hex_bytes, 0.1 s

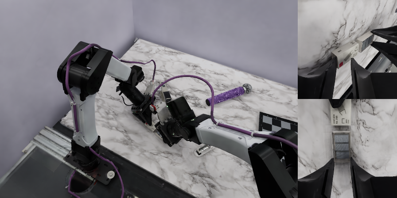R 69 703 350, -41 83 39, 70 0 72, 28. L -5 704 426, 64 69 -34, 52 -71 -48, 25. Camera 726, 0 79 61, 100 1 0

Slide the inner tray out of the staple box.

7E97FB7FC8057E980176780281B7E880F8117FEB2C
